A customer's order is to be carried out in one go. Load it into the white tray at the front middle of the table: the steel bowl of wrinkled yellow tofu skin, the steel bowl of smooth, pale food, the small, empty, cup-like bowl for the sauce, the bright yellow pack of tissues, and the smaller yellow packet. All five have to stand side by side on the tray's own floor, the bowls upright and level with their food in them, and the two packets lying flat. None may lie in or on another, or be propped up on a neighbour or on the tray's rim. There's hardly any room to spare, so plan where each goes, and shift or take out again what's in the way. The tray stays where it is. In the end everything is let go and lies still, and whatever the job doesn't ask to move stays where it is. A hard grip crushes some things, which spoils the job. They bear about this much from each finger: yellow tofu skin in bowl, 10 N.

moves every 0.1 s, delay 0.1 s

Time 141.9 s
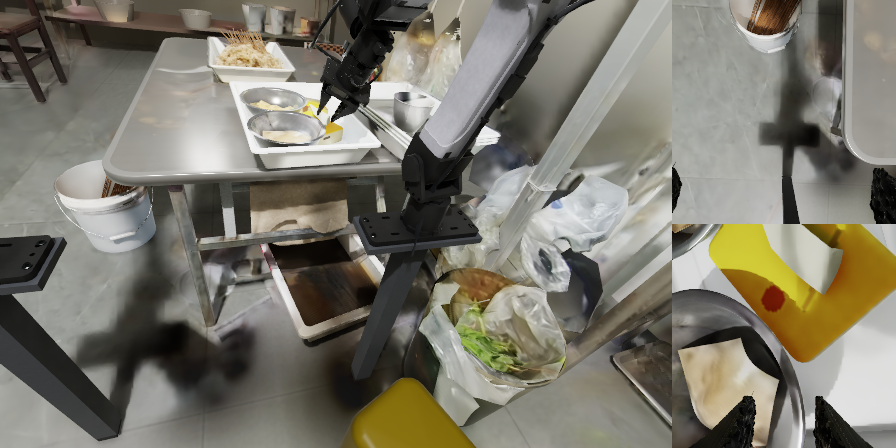C540 R501563416461587530592539504032 L365510371487590542595499530094

R494488511493479489500
R491499512490477487500
R490506510490476486500
R489506510491476486500
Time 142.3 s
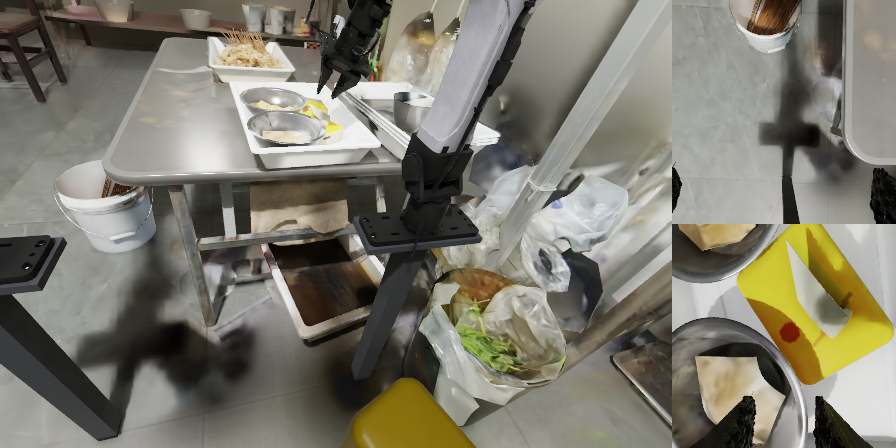C540 R499556424464590523593533517032 L365510371487590542595499530094

R489508510492476486500
R489510511492477484500
R489513510493476483500
R490516509493476482500
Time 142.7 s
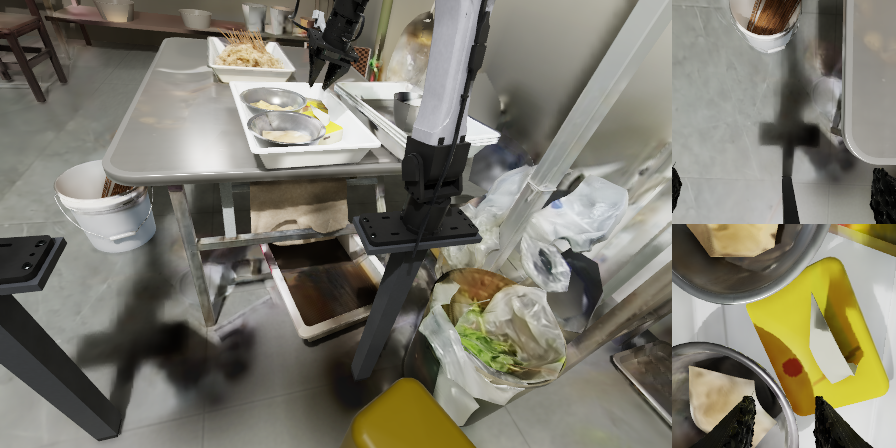C540 R493556434471595511590523538032 L365510371487590542595499530094

R492519508494477481500
R494521507494478481500
R498519500495483484500
R501519497496484485500
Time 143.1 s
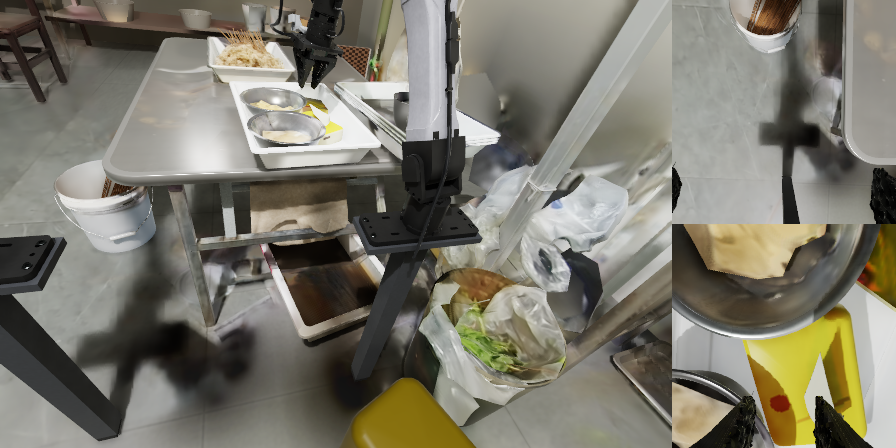C540 R488559441480598505583514554032 L365510371487590542595499530094

R502518496496486486500
R500518499497487487500
R500518497497489489500
R504518492496491489500
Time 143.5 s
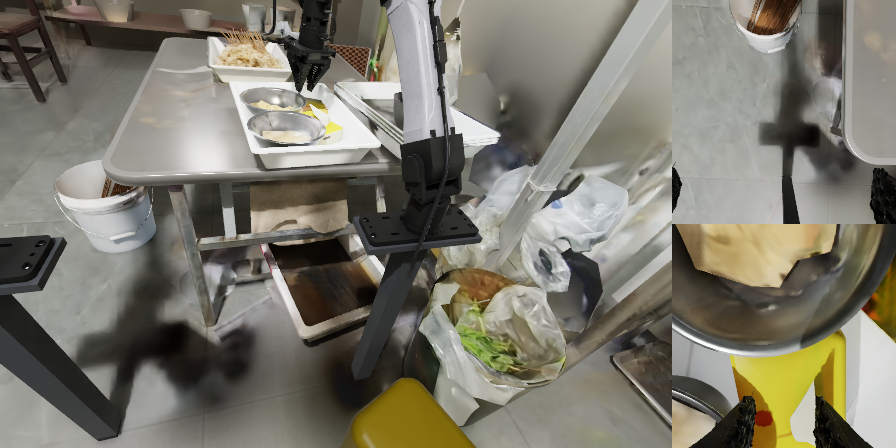C540 R486562444489599503576507565032 L365510371487590542595499530094

R505516490496493490500
R505516490496494491500
R504518489496494491500
R504519488495494491500
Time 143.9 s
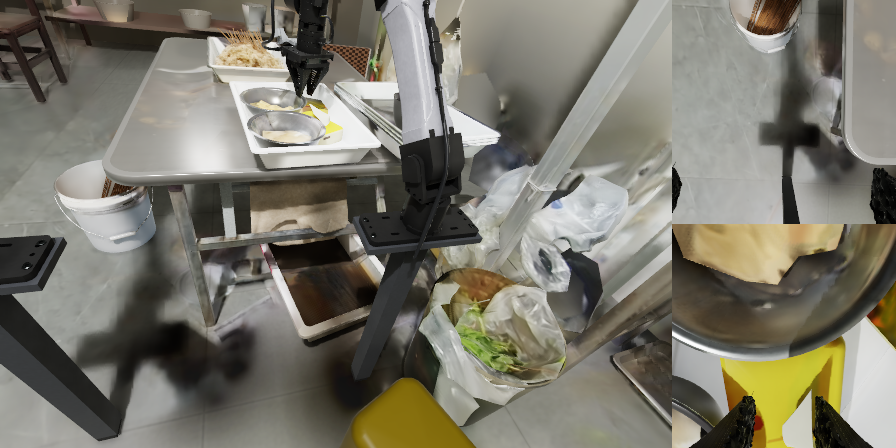C540 R487565444494600502571503570032 L365510371487590542595499530094

R504518488495495492500
R505516489495496493500
R505513489496498493500
R505512489496498493500
